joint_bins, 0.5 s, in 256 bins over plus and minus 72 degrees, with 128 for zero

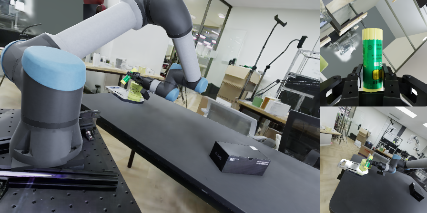R joints -164 -38 76 -26 -15 23, 433 516 143, -52 85 5, -69 -45 56, 28. Camera -49 -440 349, 59 75 -30, 80 -53 27

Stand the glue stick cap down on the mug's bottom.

129 153 81 201 127 110 1
